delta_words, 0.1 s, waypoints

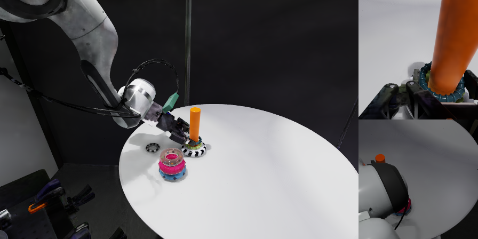R 57 444 644, 85 51 -15, -17 -1 -99, 63. Camera 500, -1 48 88, 100 1 0

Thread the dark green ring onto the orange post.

R right 4 down 7 away 5 tipaway 1 ccw 1 tipright 1 close 40
